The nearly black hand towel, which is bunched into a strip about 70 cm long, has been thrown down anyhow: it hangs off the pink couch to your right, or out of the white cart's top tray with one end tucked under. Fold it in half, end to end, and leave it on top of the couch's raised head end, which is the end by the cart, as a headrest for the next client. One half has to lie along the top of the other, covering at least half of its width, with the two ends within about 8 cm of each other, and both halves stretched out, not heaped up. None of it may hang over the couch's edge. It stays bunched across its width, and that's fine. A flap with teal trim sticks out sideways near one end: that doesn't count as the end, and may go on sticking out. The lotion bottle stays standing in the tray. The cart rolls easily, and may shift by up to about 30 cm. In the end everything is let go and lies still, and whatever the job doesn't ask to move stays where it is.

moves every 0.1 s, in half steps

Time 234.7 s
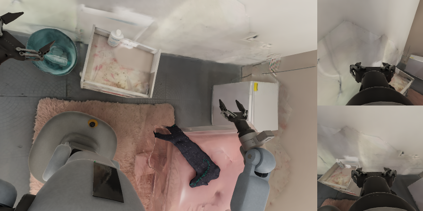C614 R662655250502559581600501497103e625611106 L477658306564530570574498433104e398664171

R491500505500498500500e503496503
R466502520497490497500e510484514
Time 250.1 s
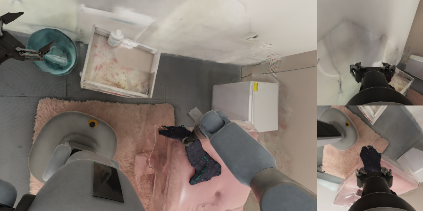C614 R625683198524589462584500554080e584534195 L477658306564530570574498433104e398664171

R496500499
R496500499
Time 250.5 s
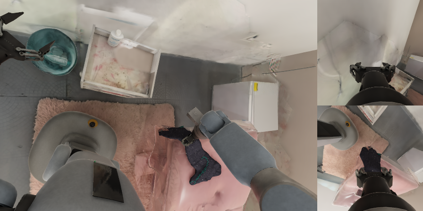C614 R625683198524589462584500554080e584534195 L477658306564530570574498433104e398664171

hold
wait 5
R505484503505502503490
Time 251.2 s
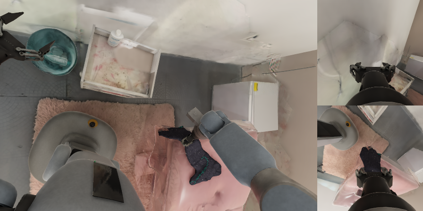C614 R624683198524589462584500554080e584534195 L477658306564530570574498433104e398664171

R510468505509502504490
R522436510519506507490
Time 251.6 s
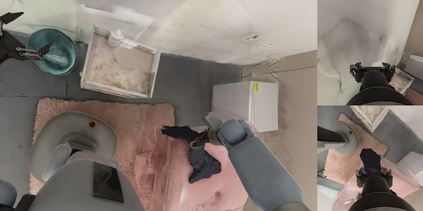C614 R627670200514595474586501552080e582525177 L477658306564530570574498433104e398664171

R541392526531508514490
R551388527533510513490e507480371
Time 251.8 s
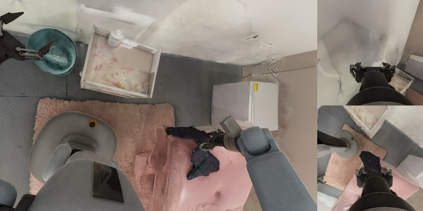C614 R630659202508598484587502549080e582522165 L477658306564530570574498433104e398664171

R557390525531510514490e516492383
R563396526532512503490
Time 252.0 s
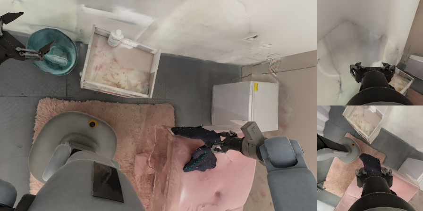C614 R635649204503600494589500546080e583521154 L477658306564530570574498433104e398664171

R570400526534516494490
R573402523535520492490
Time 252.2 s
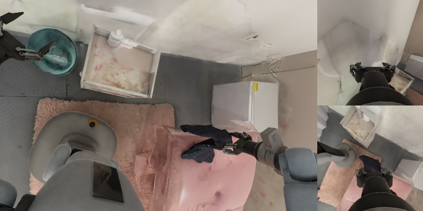C614 R641639207504600506591494541080e582521146 L477658306564530570574498433104e398664171

R583402522535522490490
R590400522535520490490
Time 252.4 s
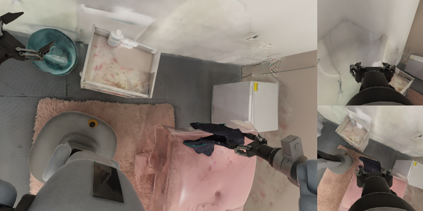C614 R649629209508598518593487533080e581522139 L477658306564530570574498433104e398664171

R591398522535520490490
R590406522535520490490
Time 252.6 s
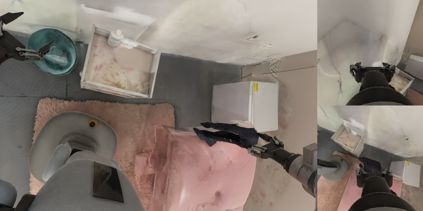C614 R655622211511596526595482527080e582522135 L477658306564530570574498433104e398664171

R588414525535520490490
R588434533531520499490
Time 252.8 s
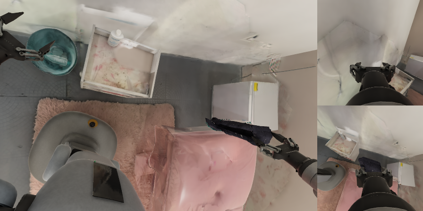C614 R665612215516591539596477516080e584525131 L477658306564530570574498433104e398664171

R593448542527518509490
R598474559524516518490
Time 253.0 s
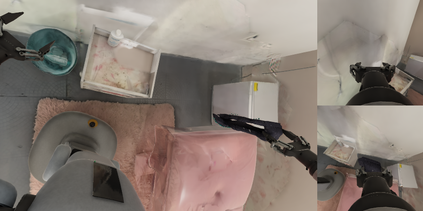C614 R673608220513587547598481508080e592528132 L477658306564530570574498433104e398664171

R601490569522514525490
R596510568520514527490
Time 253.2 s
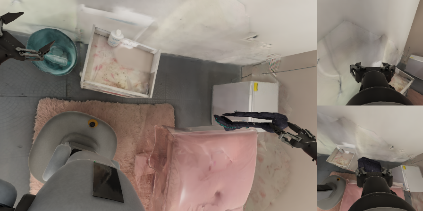C614 R682609228506585553600491503080e602534138 L477658306564530570574498433104e398664171

R593518563522514525490
R572550548515510516490
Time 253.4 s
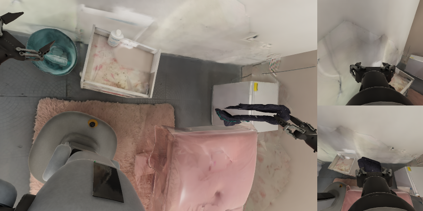C614 R690612234501581559600500499080e612540143 L477658306564530570574498433104e398664171

R557578534507506509490
R528594517499502502490
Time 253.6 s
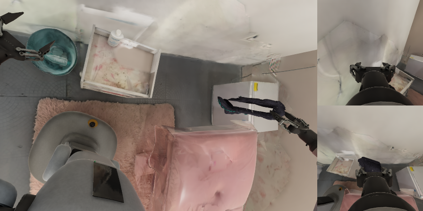C614 R694621237500580560600502497080e617545146 L477658306564530570574498433104e398664171

R514598504
R500576500
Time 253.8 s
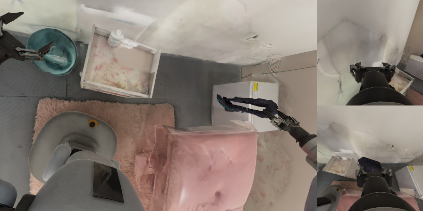C614 R695629237501581559600501497080e619548147 L477658306564530570574498433104e398664171

R495560497
R500526500
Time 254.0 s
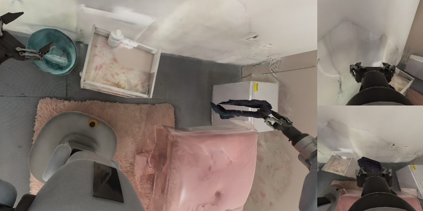C614 R695634237500581559600502497080e620549147 L477658306564530570574498433104e398664171

R500510500
hold
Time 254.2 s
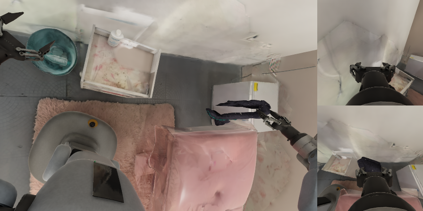C614 R695635237500581559600502497080e620550147 L477658306564530570574498433104e398664171

hold
hold
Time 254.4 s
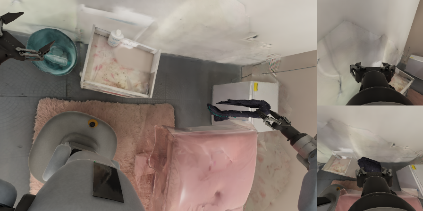C614 R695635237500581559600502497080e620550147 L477658306564530570574498433104e398664171

hold
hold
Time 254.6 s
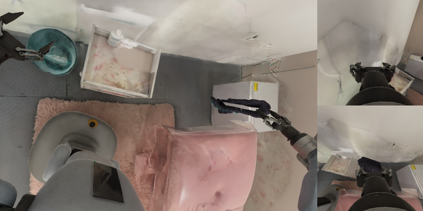C614 R695635237500581559600502497080e620550147 L477658306564530570574498433104e398664171

hold
hold
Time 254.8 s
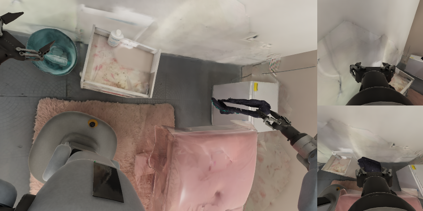C614 R695635237500581559600502497080e620550147 L477658306564530570574498433104e398664171

hold
hold
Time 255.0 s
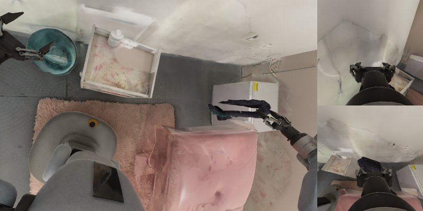C614 R695635237500581559600502497080e620550147 L477658306564530570574498433104e398664171

hold
hold
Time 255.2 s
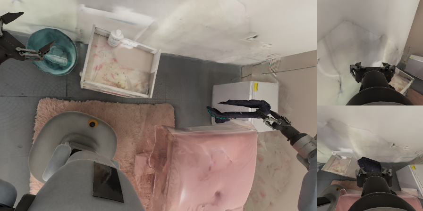C614 R695635237500581559600502497080e620550147 L477658306564530570574498433104e398664171

hold
hold
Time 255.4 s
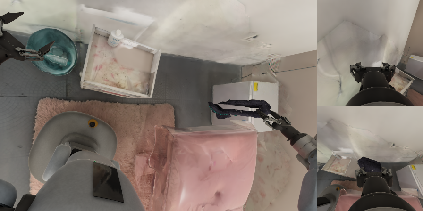C614 R695635237500581559600502497080e620550147 L477658306564530570574498433104e398664171

hold
hold
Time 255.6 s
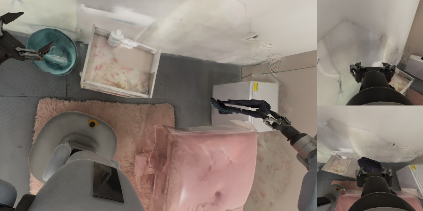C614 R695635237500581559600502497080e620550147 L477658306564530570574498433104e398664171

hold
hold
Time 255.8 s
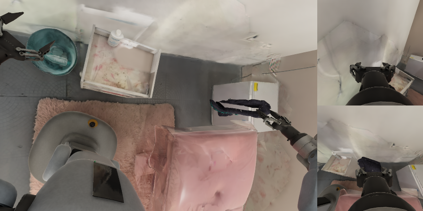C614 R695635237500581559600502497080e620550147 L477658306564530570574498433104e398664171

hold
hold
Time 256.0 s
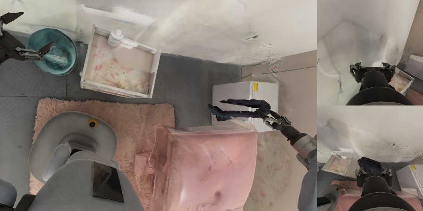C614 R695635237500581559600502497080e620550147 L477658306564530570574498433104e398664171

hold
hold
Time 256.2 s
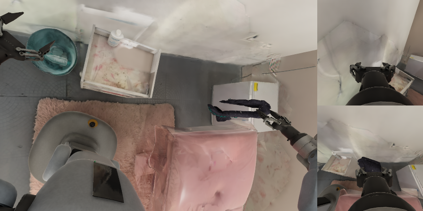C614 R695635237500581559600502497080e620550147 L477658306564530570574498433104e398664171

hold
hold
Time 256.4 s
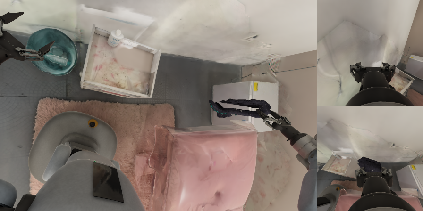C614 R695635237500581559600502497080e620550147 L477658306564530570574498433104e398664171

hold
hold
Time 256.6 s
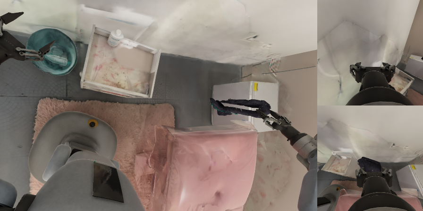C614 R695635237500581559600502497080e620550147 L477658306564530570574498433104e398664171

hold
hold
